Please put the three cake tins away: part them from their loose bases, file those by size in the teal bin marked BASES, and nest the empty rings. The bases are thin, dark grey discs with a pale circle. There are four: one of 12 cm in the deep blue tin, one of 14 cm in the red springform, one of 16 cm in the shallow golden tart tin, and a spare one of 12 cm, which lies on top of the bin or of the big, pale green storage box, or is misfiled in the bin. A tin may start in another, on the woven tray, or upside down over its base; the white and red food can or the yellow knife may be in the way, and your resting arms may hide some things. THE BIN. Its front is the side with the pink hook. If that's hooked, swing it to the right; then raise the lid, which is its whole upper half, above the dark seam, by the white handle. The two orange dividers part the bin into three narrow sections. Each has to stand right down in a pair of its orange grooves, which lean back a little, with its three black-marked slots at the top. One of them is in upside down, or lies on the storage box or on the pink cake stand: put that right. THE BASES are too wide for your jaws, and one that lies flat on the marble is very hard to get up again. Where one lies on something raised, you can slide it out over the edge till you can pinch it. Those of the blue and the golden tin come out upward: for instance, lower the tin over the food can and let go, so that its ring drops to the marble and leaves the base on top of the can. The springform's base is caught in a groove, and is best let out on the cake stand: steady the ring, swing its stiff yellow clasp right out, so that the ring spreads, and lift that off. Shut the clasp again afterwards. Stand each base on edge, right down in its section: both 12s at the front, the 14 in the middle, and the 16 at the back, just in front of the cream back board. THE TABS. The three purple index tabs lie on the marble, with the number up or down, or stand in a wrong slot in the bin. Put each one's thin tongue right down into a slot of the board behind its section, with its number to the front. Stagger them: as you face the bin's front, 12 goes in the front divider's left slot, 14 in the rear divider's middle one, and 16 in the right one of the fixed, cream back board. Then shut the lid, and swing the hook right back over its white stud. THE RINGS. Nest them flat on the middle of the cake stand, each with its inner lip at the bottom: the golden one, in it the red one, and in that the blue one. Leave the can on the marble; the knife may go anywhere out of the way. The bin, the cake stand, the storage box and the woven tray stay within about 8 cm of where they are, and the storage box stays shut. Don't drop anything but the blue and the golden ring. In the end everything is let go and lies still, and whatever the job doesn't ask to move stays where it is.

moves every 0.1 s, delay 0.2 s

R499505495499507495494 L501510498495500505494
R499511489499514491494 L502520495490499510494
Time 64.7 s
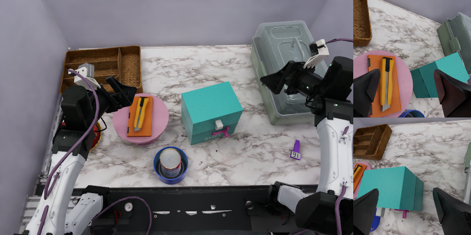C561 R574659372450526583583542536082 L456666365533524591580442486082

R489517475501521482485 L504536492481501520488
R480518463504526476489 L506544489475503527492
R469516458510523474482 L507541489474506533487
R468515461515522476489 L505540488474508536492
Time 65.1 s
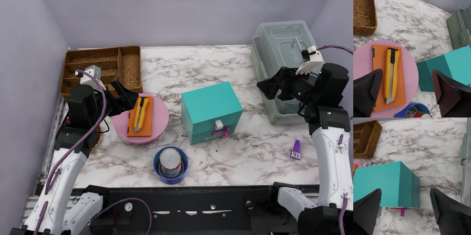C561 R570664368460532586590534529070 L458674364531538587585447493072

R471525467515518482482 L504537490477510536492
R471530472516515488489 L503533492480511534500
R475538474513513495489 L502530500484509530500
R482537477510512502500 L503527506487508526500
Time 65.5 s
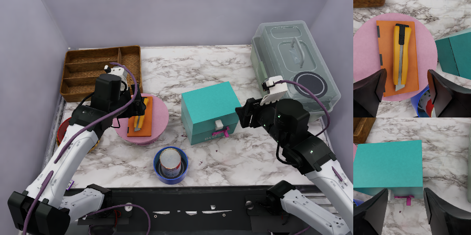C561 R550672350467531589594509532049 L463687362523568570596474494061

R488531485508511506500 L501522510492506518500
R489526489506509509500 L500518510496504511500
R488516499505506509500 L498507506500502506500
R487510507504504508500 L499499505502502503500
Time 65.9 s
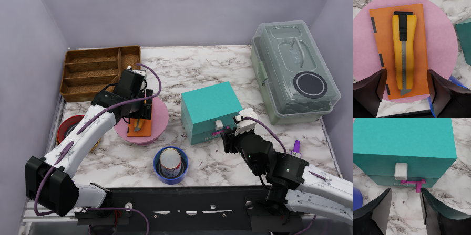C561 R541691340469530590594497533042 L465698363511582556599494490060

R491503515504505507500 L499497504502502502500
R494502519503505504500 L500496504502502502500
R498497516503504504500 L500497504502501502500
R497493510502502504500 L500496504502501502500
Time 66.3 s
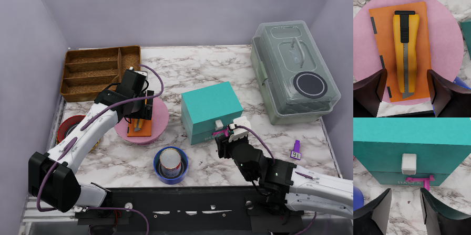C561 R537698340470528591595499531042 L464700363509583555599497489060

R496491504503500505500 L501496504
R496492503502500504500 L501496503
R497492502502500503500 L502496503
R498493502502500502500 L503495503
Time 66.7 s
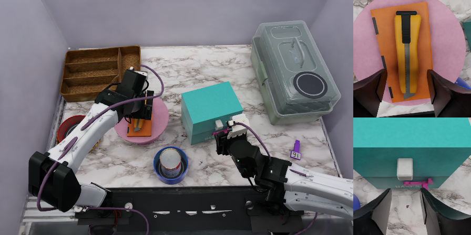C561 R537699343473528592596500528042 L464700364508583555599498489060

R498494502 L503496502
R498495502 L502497502
R499497501
R500498501
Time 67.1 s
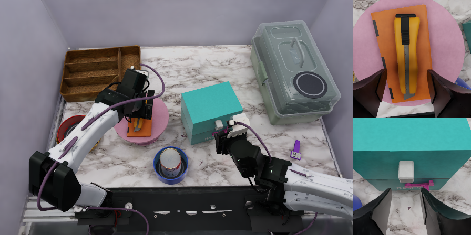C561 R537698343472526592596501528042 L464699364508582556599499488060

hold
hold
hold
R496496508501499501500
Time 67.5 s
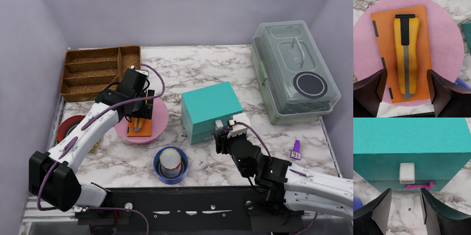C561 R537697343472525593596501529042 L464699364508582556599499488060

R492492516502498502500
R493497520501499501500
R493499520500500501500
R493497512
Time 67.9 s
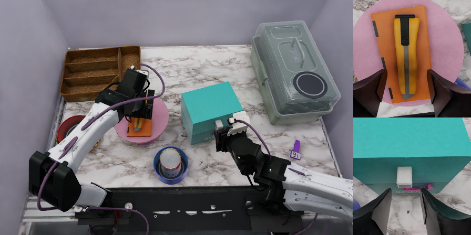C561 R537697346473525593596501527042 L464699364508582556599499488060

R493491506501498503500
R493487502502498504500
R494487502502498504500
R495488502502499504471
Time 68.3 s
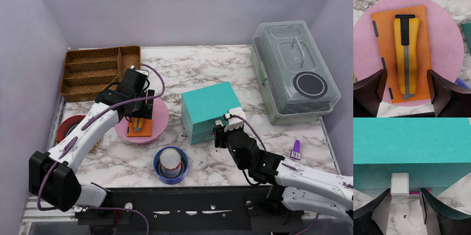C561 R537701350475528592596498527042 L464699364508582556599499488060

R496489501502499503471
R496490501502500503479
R499491502502501502492
R499491502502501502492
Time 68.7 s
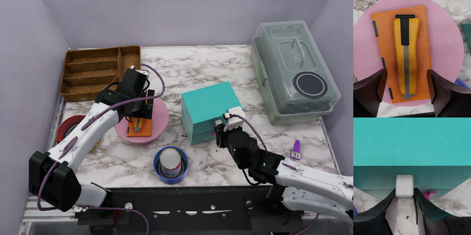C561 R536700350472528592596500529022 L464699364508582556599499488060

R499491502502501502492
R499491502502501502490
R499492502502501502490
R500492502502501502490
R500493502502501502490
R500493502502501502490
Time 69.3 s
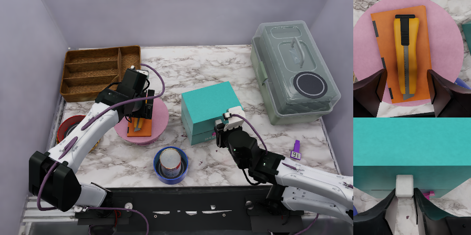C561 R536700350472528592596500529022 L464699364508582556599499488060

R500494502
R500494501
R500495501
R500495501
R501496501
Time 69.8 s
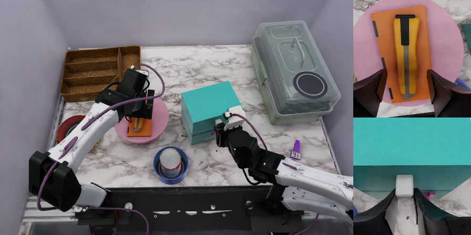C561 R535699350472528592596500529022 L464699364508582556599499488060

R501496501
R501496501
R501497501
R501498501
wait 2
R498488504498499499490
R495478507496498498490
R492468514494497497490
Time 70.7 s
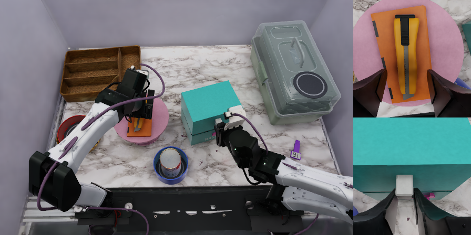C561 R535698350473526592596501528022 L464699364508582556599499488060

R490469519491497496490
R488475524490497496490
R488477527490497496490
R487479530490497497490
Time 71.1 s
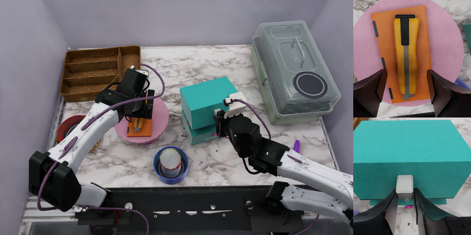C561 R534686355473529592596501528022 L464699364508582556599499488060

R486478532491497497490
R485480536491497498490
R484483538491497498490
R483487540492496498490
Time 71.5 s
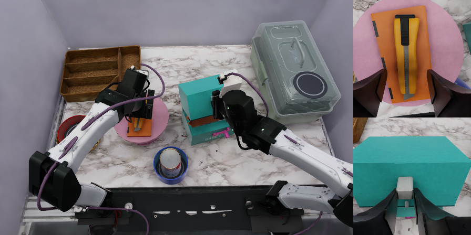C561 R531679364475536590596500527022 L464699364508582556599499488060

R483490543493497498490
R482495544493497499490
R482499546493497499490
R481504547493497499490
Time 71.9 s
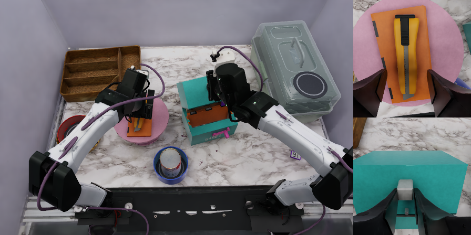C561 R528674378476545586596500527022 L464699364508582556599499488060

R481508547493497499490
R482512545494497499490
R483514542495497500490
R485515534496497500490
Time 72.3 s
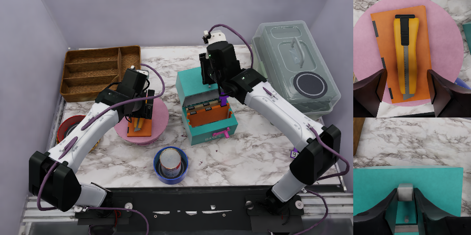C561 R524673392478552583597500526022 L464699364508582556599499488060

R486515529496497501490
R488515525496497501490
R488516524496497501490
R488517524497497501490
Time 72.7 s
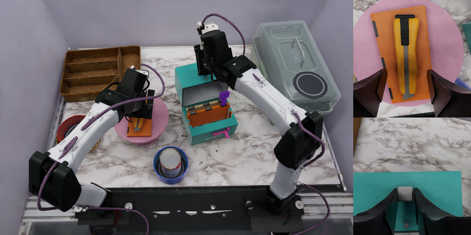C561 R521676401479556580597499526022 L464699364508582556599499488060

R488518523498498501490
R490515518499498502490
R491513514499498502490
R492511511499498502490
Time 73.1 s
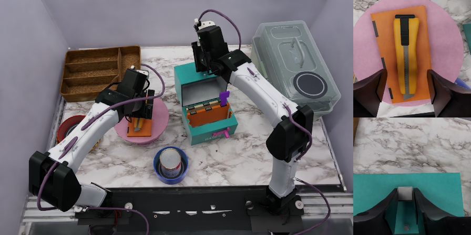C561 R520678405479558579596499526022 L464699364508582556599499488060

R492511510499498502490
R492510510500498503490
R493510509500498503490
R493510509500498503490
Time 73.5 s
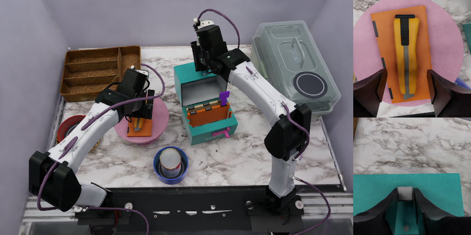C561 R520678406479558578596498526022 L464699364508582556599499488060

R493509507500498502490
R494506504
R495505501
R496505500
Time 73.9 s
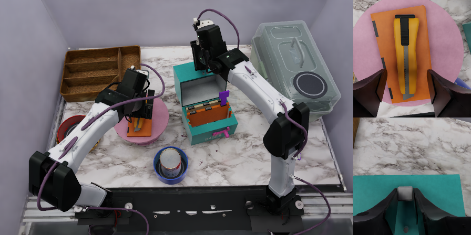C561 R519680408478558579596500527022 L464699364508582556599499488060

R497504499
R497504498
R498503497
R499503497
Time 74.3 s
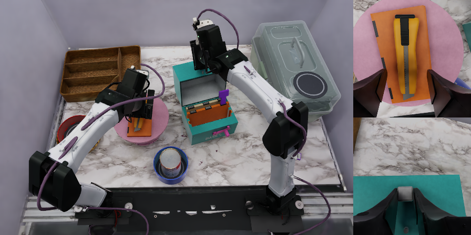C561 R518680409477557579596500528022 L464699364508582556599499488060

R499503497
R500503497
R500503497
R501503498
R500503498
R501503498
R500503498
R501503498
R501503498
R501503498
R501503498498500500520
R501503498498500500520
R501503498498500500518
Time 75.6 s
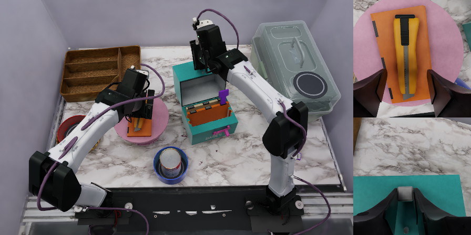C561 R518680409477557579596500528023 L464699364508582556599499488060

R504509492495500497500
R505511491494500497500
R506511491494501496500
R506511492494501497500
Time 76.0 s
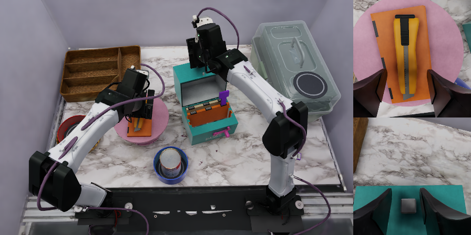C561 R517678411475553581596502529041 L464699364508582556599499488060

R505510492495501497500
R504507495497501498500
R503504497
R502502499
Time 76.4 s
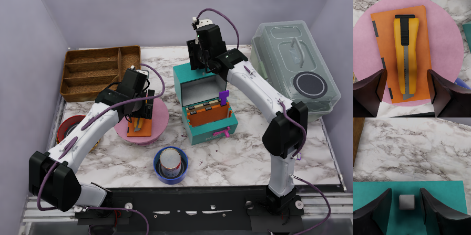C561 R517680409476556579596501528041 L464699364508582556599499488060

R502502499
hold
hold
L500505504501498499500
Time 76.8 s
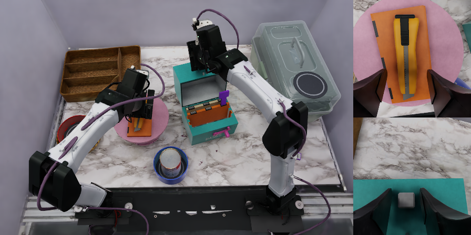C561 R518680409476557578596501528041 L464699364508582556599499488060

L500510509501496499500
L501514511501496499500
R501497501 L500520510
R500495501 L498522507498498501500
R500495501 L495523505498498502500
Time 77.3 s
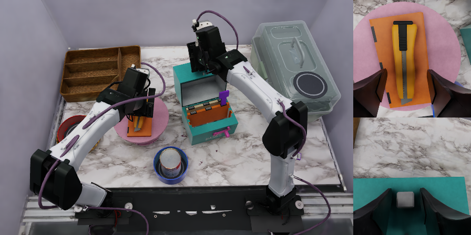C561 R518682409477558578596500528041 L466700367509581558599498488060

R499495501 L495519502497498502500
R500495501 L496515499498498502500
R500495501 L496512498
R500496501 L495510497
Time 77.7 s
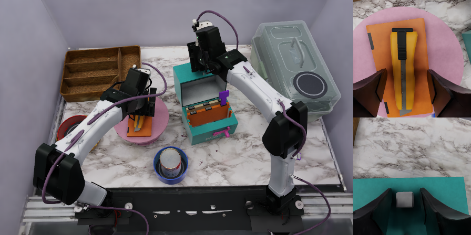C561 R518682409477558578596500528041 L466703369508581558599498489060

R499496500 L495510496
R499496500 L495511496498499502500
R500497500 L495509496498499502500
R500497500 L496505498
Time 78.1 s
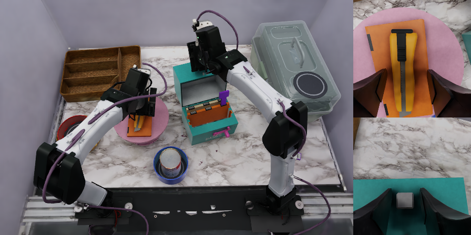C561 R518682409477558578596500528041 L466704369508581558599498489060

R500497500 L497501500
R500497500 L498501501
R500497500
R500497500
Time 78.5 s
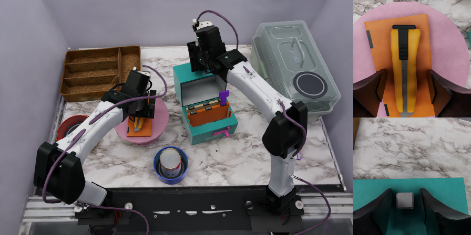C561 R518682409477558578596500528041 L465706368507582557599499490060

R499497499
R500497500
R500497500
R500497500 L500500500499500499460
R499498499 L500500500499500499460
R500498500 L501500499499500500460
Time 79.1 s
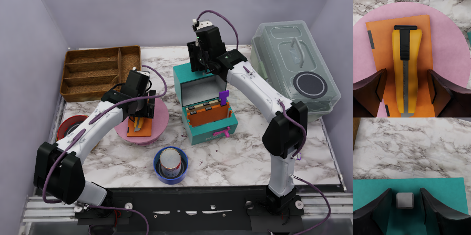C561 R518681409477558578596500528041 L465706368506582557600499490055

L502500499500500500468
L502500499500500500468
L501500499500500500468
hold
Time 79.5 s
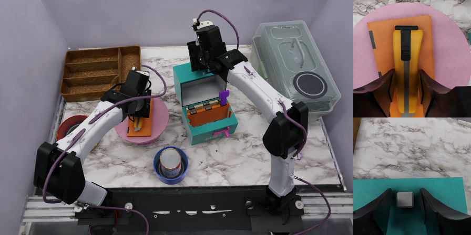C561 R518681409477557579596501528041 L464706369506582557600499491032

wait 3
R502492493499500500500 L500487499
R505485486 L500474499
R507476478 L500465501499501500490
R510470473 L501459506
R507471470499501499495 L503464518501503499490
R502477469498501498495 L504473526499504500490
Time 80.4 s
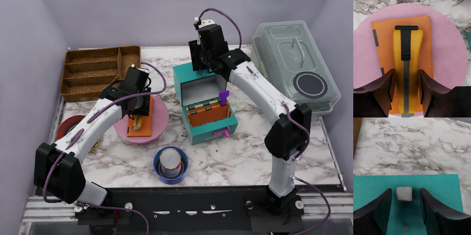C561 R520677407477557579596501528041 L464701369506582556600499491032

R492488470499501498490 L505482545498506501490
R485497471499501499493 L506485559497508501490
R477507463501502499484 L508488569498512501490
R472516455502503500488 L509490572499514500490
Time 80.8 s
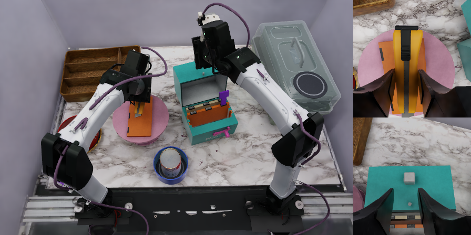C561 R519665399475553581596501529033 L466694379506583556600498492032

R469526447505504501481 L511495567500516500490
R468526446507505504489 L514499563500517500490
R468533449509506506483 L518506553501518500490
R467537453510506507491 L520510546503518499490
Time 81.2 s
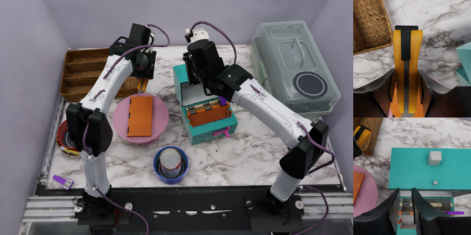C561 R509669383473551582595500531012 L469694405509583555599499485032

R468543460508505506500 L523523535503518499490
R471546465506503504500 L527530532504519499490
R479540476503502502500 L529534526505518499490
R487535483502502500500 L532533526508518498490
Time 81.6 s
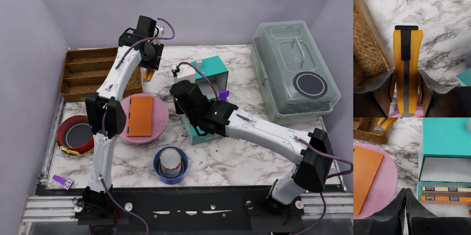C561 R498680366470544585594501533000 L474703420516583553596499473032

R494525492 L529527518508515497490
R498521497500503498500 L530523512508514497490
R500519499499503497500 L528524507507511497490
R501520500499503496500 L525525505506508497490
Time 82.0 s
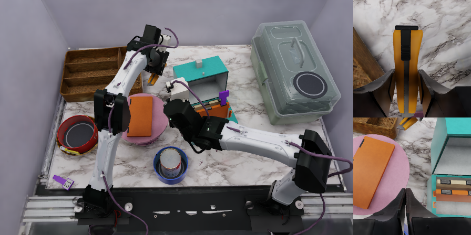C561 R494686360468540586594503534000 L478718424521584550593499463032

R502521499498502496500 L520522505506507497490
R501521499498502495500 L517516506506506497490
R501521498498501495500 L514509508507505497490
R500518498498501496500 L513507508506505497490
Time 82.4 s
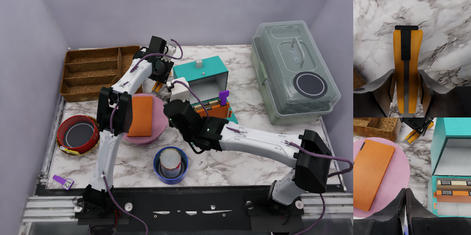C561 R494686360468539586594504533000 L482730423522585548591499459032

R501511498498500497500 L512508505505505497490
R501503500 L511509503503505498490
R501498500 L511506502503505498490
R501498500 L511501502503505498490
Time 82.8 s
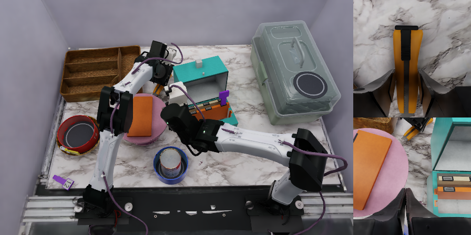C561 R493691360471542586595501532000 L482735424523584550591499459032

R501498500 L510499501502505498490
R501498500 L510498500502505499490
R501498500 L510498499501505499490
R501498501 L510498499501505499490
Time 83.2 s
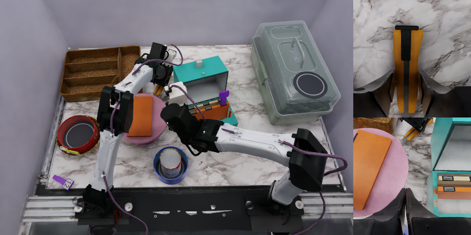C561 R494691360471542586595501532000 L483737424523583551591499459032

R500497501 L509498500501505499490
R500496501 L507498500501504499490
R499496501 L503498501
R499496501 L501498502
